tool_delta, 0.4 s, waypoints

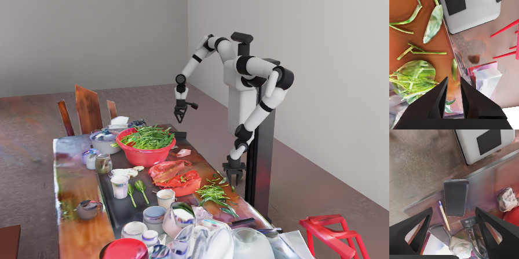R -86 741 2221, 0 100 1, -10 1 -99, 89. L 179 817 1515, 1 100 -1, 100 -1 4, 26. Camera 860, 0 34 94, 100 0 0

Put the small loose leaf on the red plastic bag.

R500500500500500500501 L506500529500500498501
